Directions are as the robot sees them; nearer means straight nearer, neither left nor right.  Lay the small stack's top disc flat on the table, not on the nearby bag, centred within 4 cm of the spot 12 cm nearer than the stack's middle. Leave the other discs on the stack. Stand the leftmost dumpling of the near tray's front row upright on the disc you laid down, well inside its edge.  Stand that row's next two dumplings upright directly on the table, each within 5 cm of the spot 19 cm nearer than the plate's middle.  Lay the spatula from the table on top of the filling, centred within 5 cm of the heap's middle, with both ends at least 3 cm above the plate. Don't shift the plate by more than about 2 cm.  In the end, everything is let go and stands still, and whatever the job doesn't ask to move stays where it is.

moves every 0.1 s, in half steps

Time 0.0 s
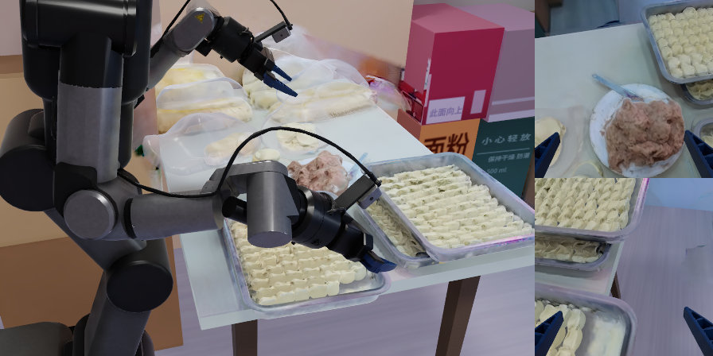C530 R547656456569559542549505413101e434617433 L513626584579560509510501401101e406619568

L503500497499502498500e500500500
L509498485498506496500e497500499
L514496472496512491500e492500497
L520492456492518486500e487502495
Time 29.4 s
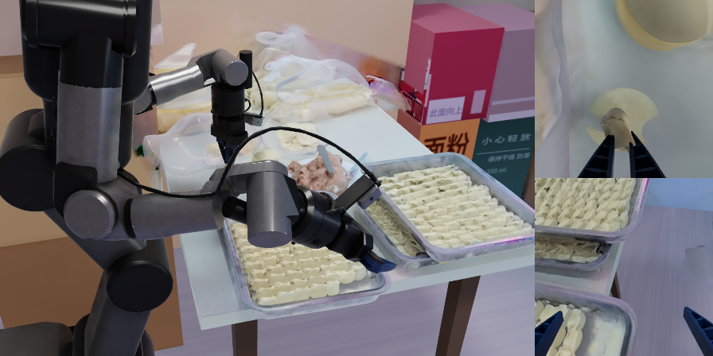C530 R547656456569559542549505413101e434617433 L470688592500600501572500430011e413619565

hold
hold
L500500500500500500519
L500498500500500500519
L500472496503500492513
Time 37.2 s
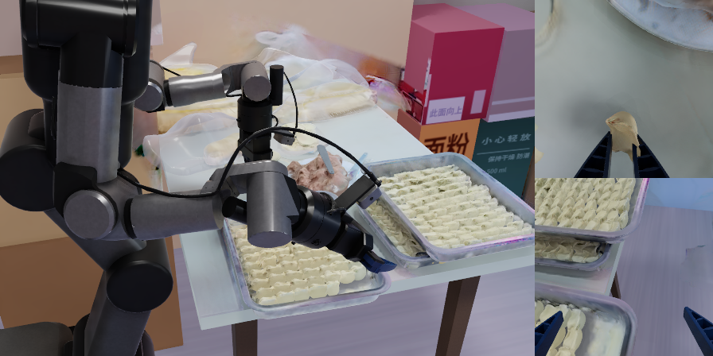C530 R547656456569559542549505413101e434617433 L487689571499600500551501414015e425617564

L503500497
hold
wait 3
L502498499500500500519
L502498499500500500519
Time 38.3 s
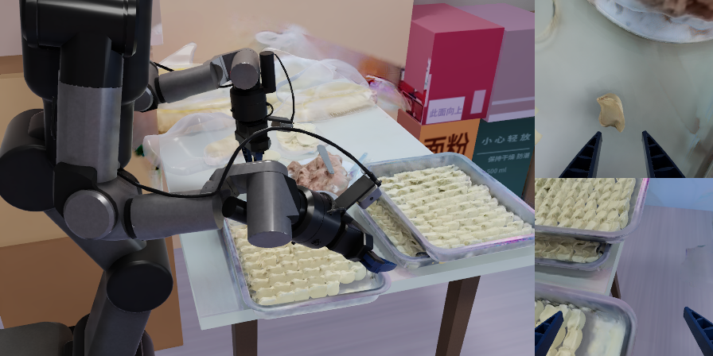C530 R547656456569559542549505413101e434617433 L488678566510599501550496413033e419618567

L487470399499516487500
L484486383498516494500e487504484
L483496376496516500500e502502490
L486498382497518499500
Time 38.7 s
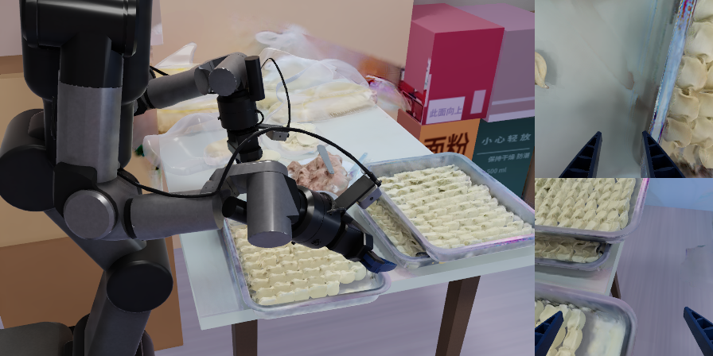C530 R547656456569559542549505413101e434617433 L485676543514599498540492409033e417619563

L487502379496518502500
L485504376497518503500e529496472
L486512377499516507500e542492475
L487516381501518508500
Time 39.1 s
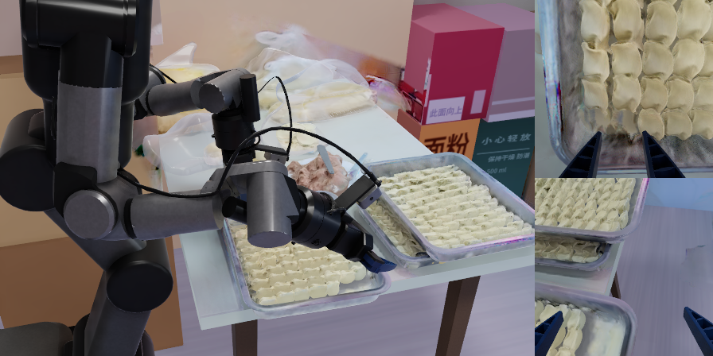C530 R547656456569559542549505413101e434617433 L482677518510599495530492405033e422618556

L491510430502512504500
L498502479
hold
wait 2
L501516502502500506500
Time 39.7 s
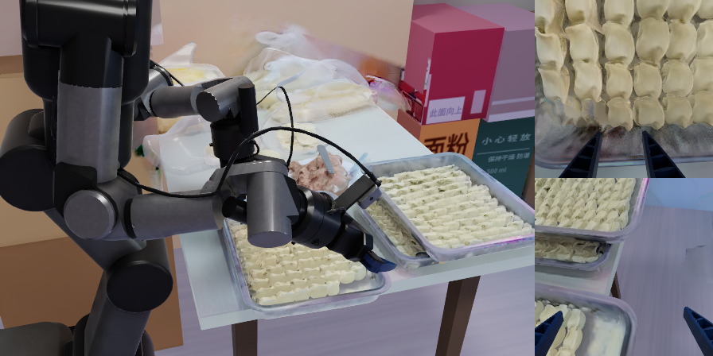C530 R547656456569559542549505413101e434617433 L482679512509600495527493404033e426617554

L501532502506500513500
L501538502508500514500e548482510
L503538501507500510500
L502530504505502507500
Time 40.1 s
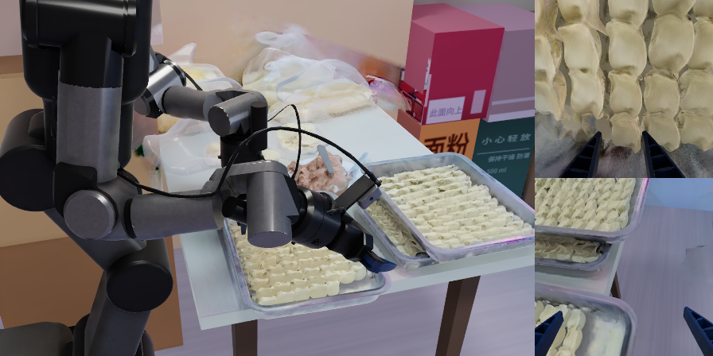C530 R547656456569559542549505413101e434617433 L482686513500600500528500404033e433615555

L499522498e523490514
L502508495e517492514
L502504506
hold
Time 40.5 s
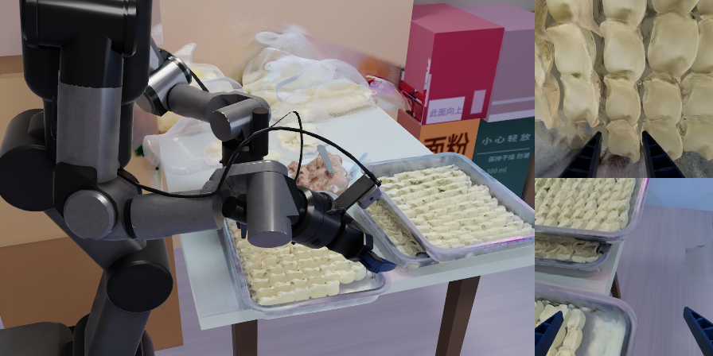C530 R547656456569559542549505413101e434617433 L482688512500600500527500404033e436614556

hold
L498500501500500500494
L498500501500500500494
L499500498500500500488
L499500498500500500488
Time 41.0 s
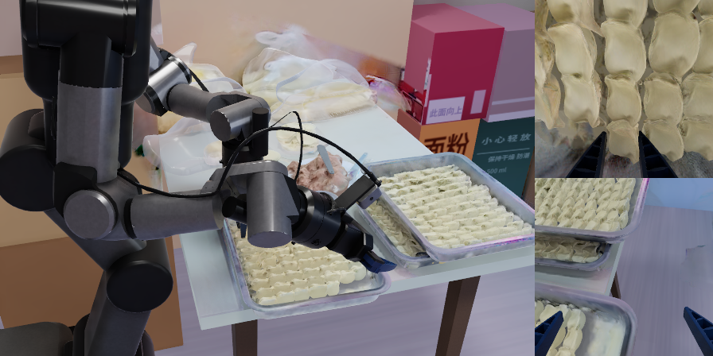C530 R547656456569559542549505413101e434617433 L482688512500600500527500404022e436614556

L500500500500500500488
L500500500500500500489
L499500498500500500491
L499500498500500500494
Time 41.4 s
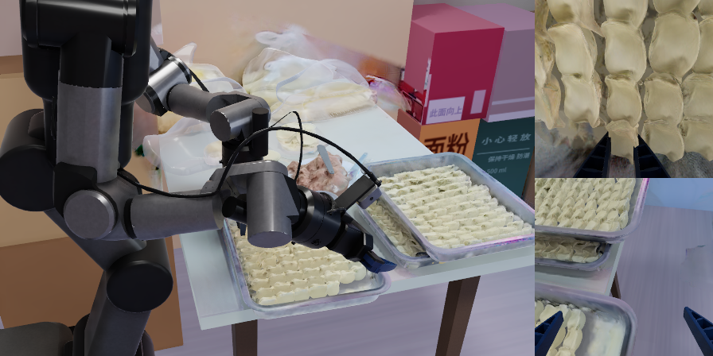C530 R547656456569559542549505413101e434617433 L482688512500600500527500404016e436614556

L500500500500500500494
L500500500500500500504
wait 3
L498498501499500498500e494502502
L498490505497500497500e485506511
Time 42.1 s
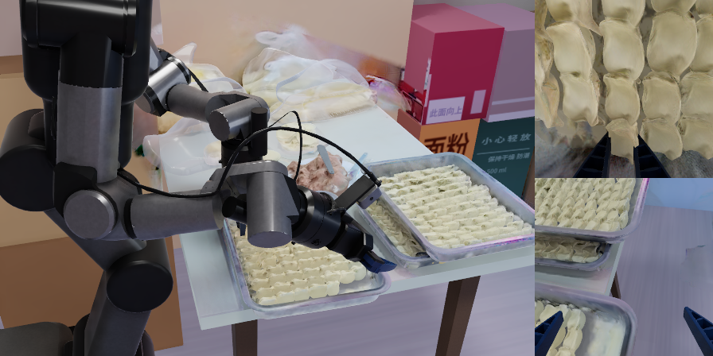C530 R547656456569559542549505413101e434617433 L482688512500600499527499404016e434614557

L497482512493498494500e472512521
L497472523492498491500e458516529
L493466534492498486500e445518533
L491458543493496483500e437516536
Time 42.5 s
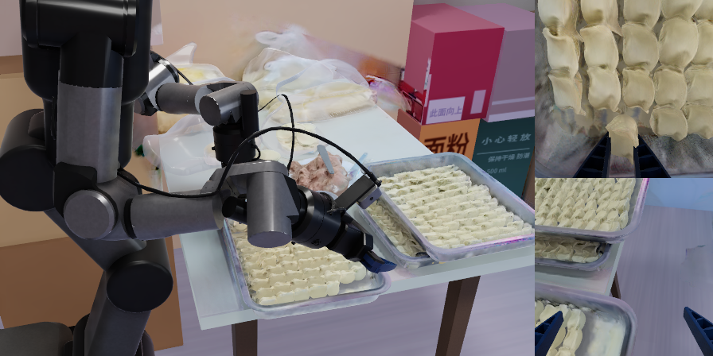C530 R547656456569559542549505413101e434617433 L481683516507600495527493404016e428616561

L486454552494496485500e433512536
L485452557495496485500e434508533
L484454557497494484500e437506530
L483456551500494485500e444502527
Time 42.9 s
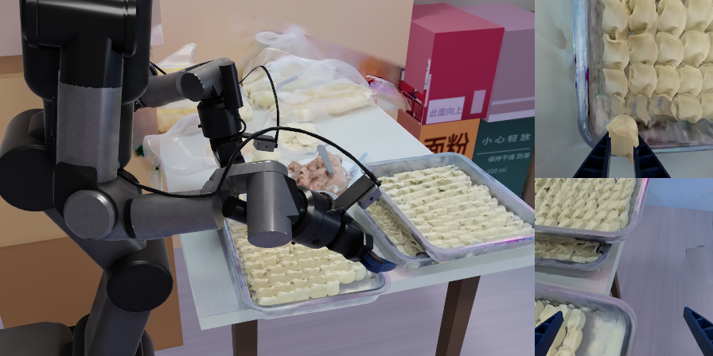C530 R547656456569559542549505413101e434617433 L478672527520598492529486405016e414618568

L485466541502496488500e458500518
L490478526501498493500e474500511
L495492513e489500505
L501498506
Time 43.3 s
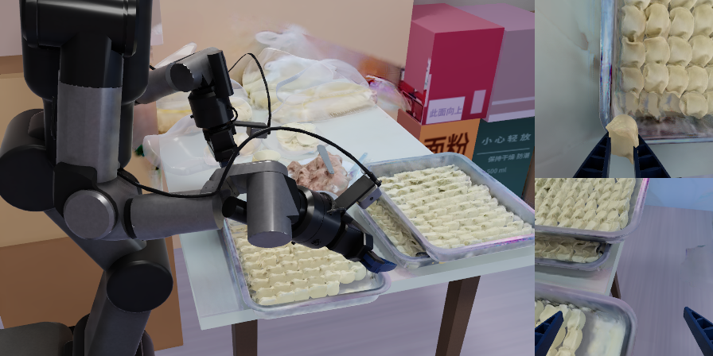C530 R547656456569559542549505413101e434617433 L476668531524597492529485406016e409618570

L502498504
L502498504
L502498504
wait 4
L506504508501500502500e504500500
L522514525505496502500e516500497
L542526547509490505500e530500494
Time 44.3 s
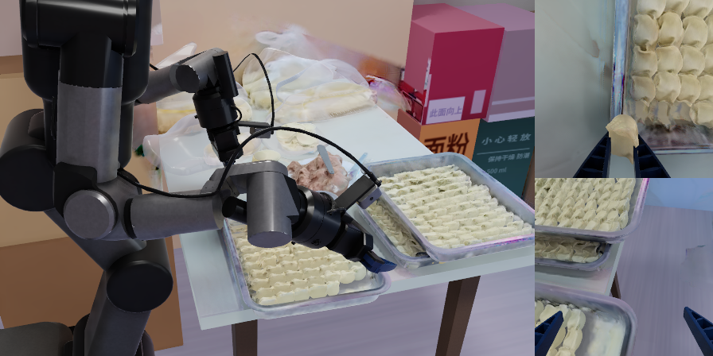C530 R547656456569559542549505413101e434617433 L478669534523597495531487406016e410618571

L558536562509488507500e543498488
L563542575508484509500e550496485
L558544577506482515500e554494483
L546544571503482516500e557492482
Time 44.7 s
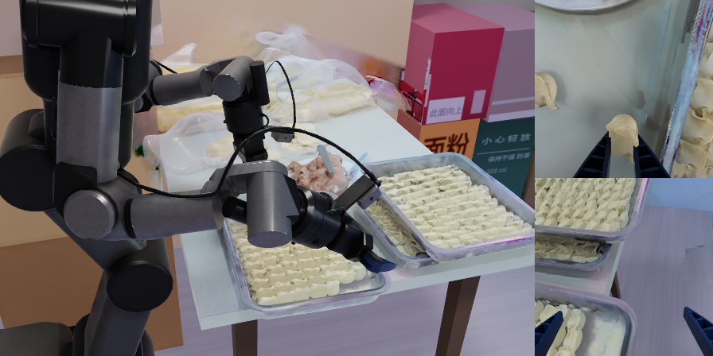C530 R547656456569559542549505413101e434617433 L490679551514599504542497409016e420617568

L536542558498484516500e553490481
L521540543496486517500e549490483
L511534526494488516500e541490484
L506526513492492512500e531490486
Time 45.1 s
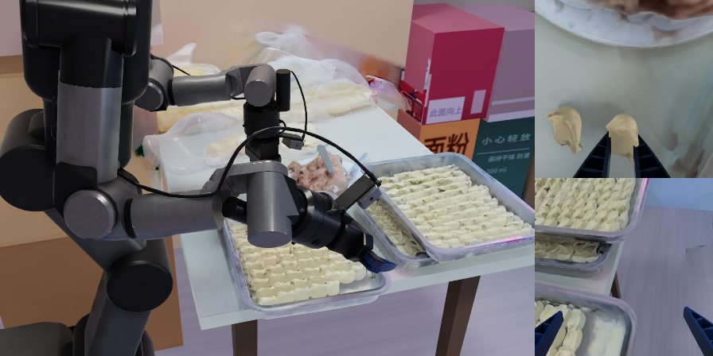C530 R547656456569559542549505413101e434617433 L493687560502600502550501413016e429616565

L503516503494496507500e518494492
L504506498e507498497
L502500495
L502500495
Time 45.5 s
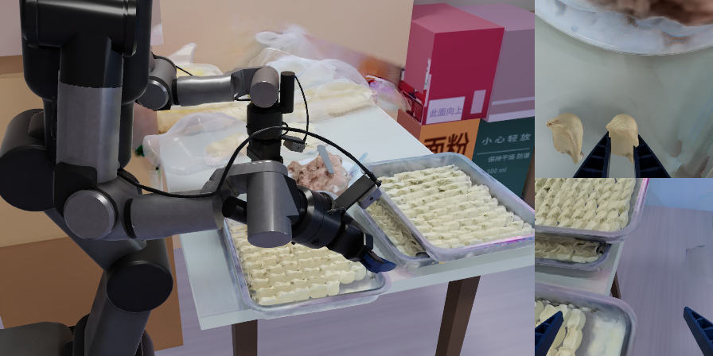C530 R547656456569559542549505413101e434617433 L494689561500600500551500414016e431615564

L502500495
L500500496
hold
L501498497500500500522
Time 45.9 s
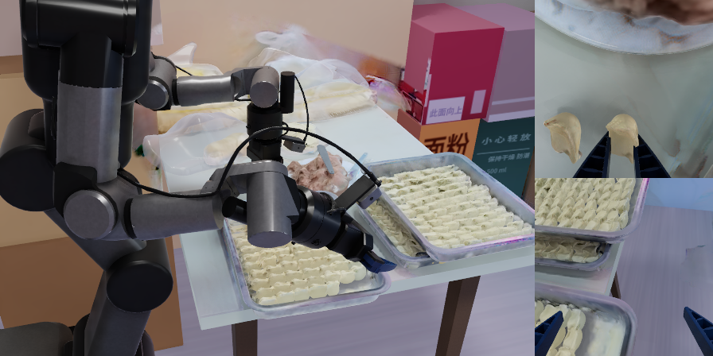C530 R547656456569559542549505413101e434617433 L494689560500600500551500414020e431615564

L502498499500500500522
L502472499501500493514
L500444500501500487500e474502540
L492438506500480480500e452508545
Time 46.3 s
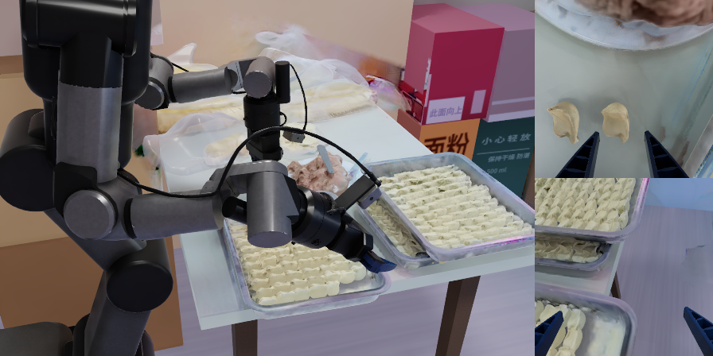C530 R547656456569559542549505413101e434617433 L495682559505600499552497414037e428615567

L482442514501462478500
L469456518496446482500
L461468526492436486500e431512506
L472486516495462493500e458504514
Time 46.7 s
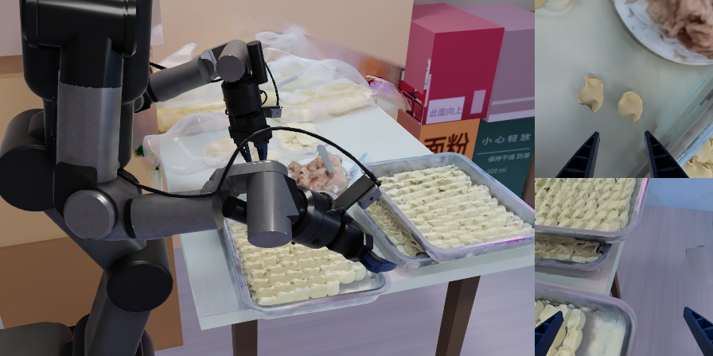C530 R547656456569559542549505413101e434617433 L490672563519598502580486442037e415618568

L489498509499494498500
hold
hold
hold
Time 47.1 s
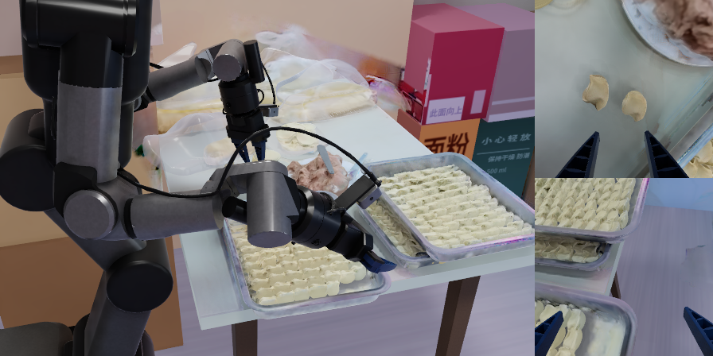C530 R547656456569559542549505413101e434617433 L489672563519598502581485443037e413618569

hold
hold
hold
hold
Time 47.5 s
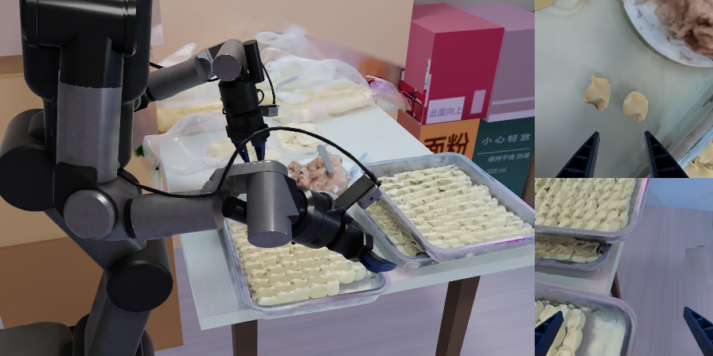C530 R547656456569559542549505413101e434617433 L489672564519598502581485443037e413618570

hold
hold
hold
hold
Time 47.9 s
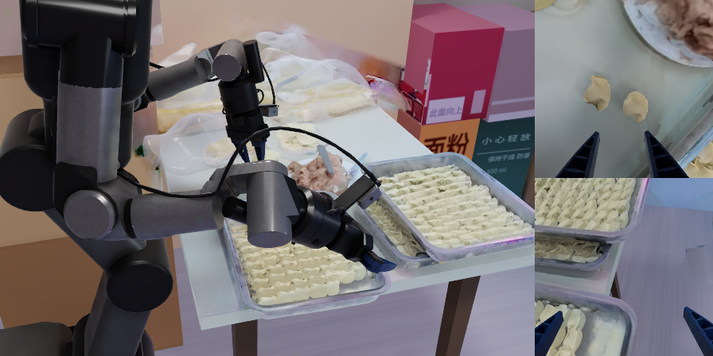C530 R547656456569559542549505413101e434617433 L489672564519598502581485443037e413618570

hold
hold
hold
hold
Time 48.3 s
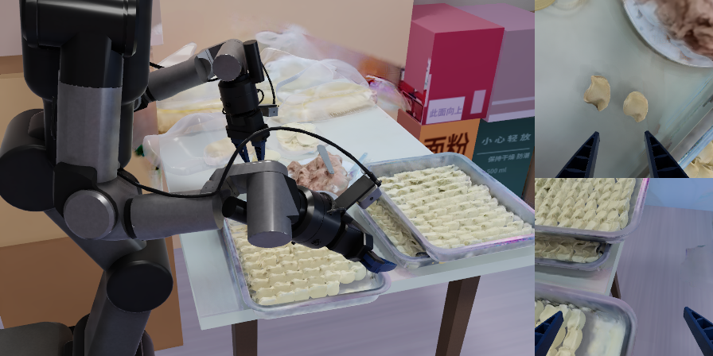C530 R547656456569559542549505413101e434617433 L489672564519598502581485443037e413618570

done
